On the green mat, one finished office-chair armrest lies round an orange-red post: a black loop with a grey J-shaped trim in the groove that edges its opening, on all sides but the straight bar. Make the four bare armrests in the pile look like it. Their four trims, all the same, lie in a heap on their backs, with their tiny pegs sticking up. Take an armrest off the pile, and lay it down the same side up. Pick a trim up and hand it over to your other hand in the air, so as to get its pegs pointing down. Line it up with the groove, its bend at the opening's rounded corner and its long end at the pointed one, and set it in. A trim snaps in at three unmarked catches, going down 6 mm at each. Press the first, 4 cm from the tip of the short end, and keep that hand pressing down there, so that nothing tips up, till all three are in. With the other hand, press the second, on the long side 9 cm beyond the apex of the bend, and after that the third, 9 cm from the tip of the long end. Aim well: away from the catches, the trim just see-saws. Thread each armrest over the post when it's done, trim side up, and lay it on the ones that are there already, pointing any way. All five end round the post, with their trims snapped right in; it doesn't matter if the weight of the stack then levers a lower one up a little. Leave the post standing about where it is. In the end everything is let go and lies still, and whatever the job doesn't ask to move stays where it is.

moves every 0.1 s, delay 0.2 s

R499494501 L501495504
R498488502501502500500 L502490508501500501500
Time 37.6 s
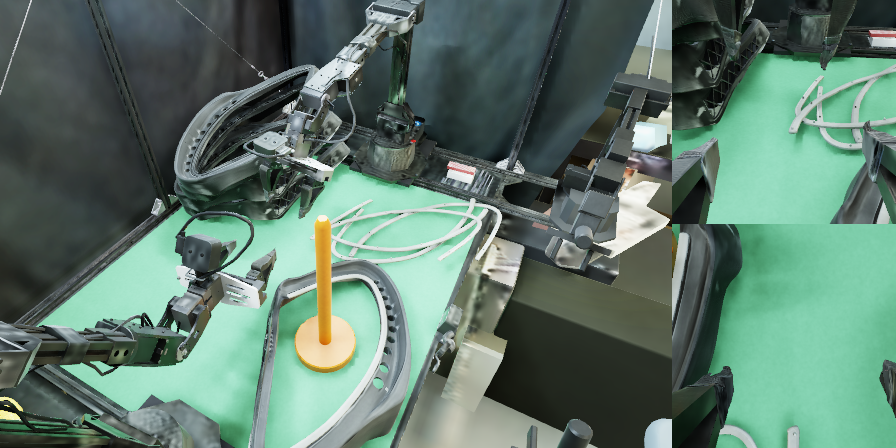C543 R475637415470584455418502557075 L466633385538507592593494463076

R494471505501504501500 L505477517503500502500
R490456505500506502500 L507465526504499503500
R487441511500508503500 L506451532505498504500
R485433517500510503500 L505444534504498504500
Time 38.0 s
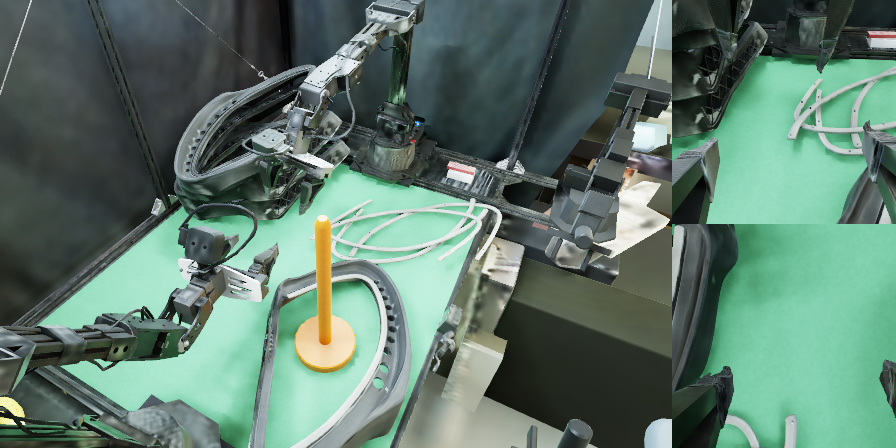C543 R475630417470586460420500560075 L468626391538507592593497462076

R483431526500511503500 L501437532504498504500
R483433532500512503500 L496435529504497505500
R483436539500512504500 L492431524504496505500
R483440543500512504500 L490430520503496505500
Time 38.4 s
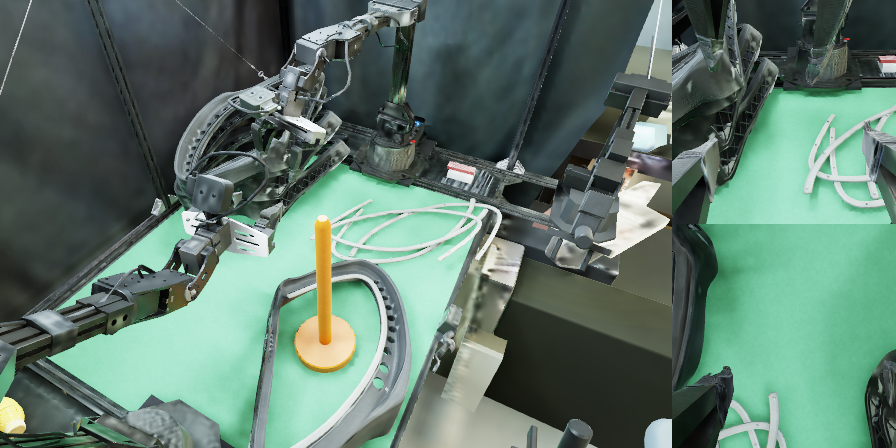C543 R470611425464587466427497569075 L468607401535507593593504465076

R483443547501513504500 L487428515502496505500
R484444549501513503500 L484428512501495505500
R484446550501513503500 L481428506500495506500
R485447551500513503500 L479428502499495507500
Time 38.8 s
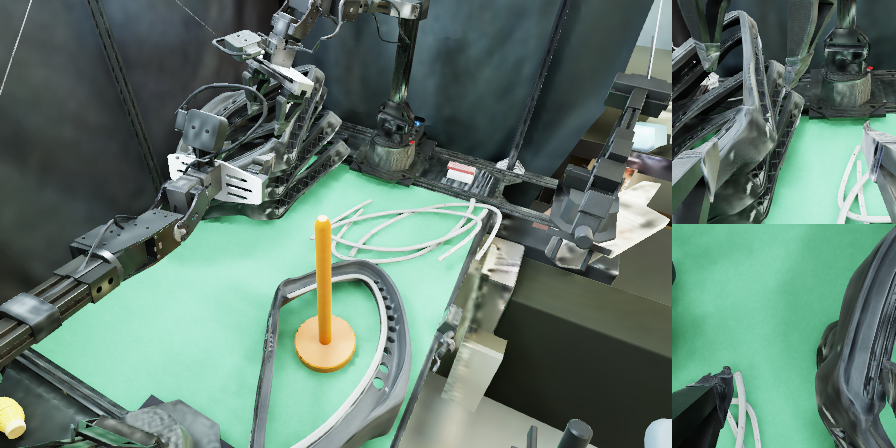C543 R465596438459587473436494577075 L465588406531509595594509468076

R485447552501512504500 L476429496498495508500
R486448552501512504500 L475430491496496508500
R487451549501512503500 L475432483494497506500
R487457546502512502500 L475435478492497505500
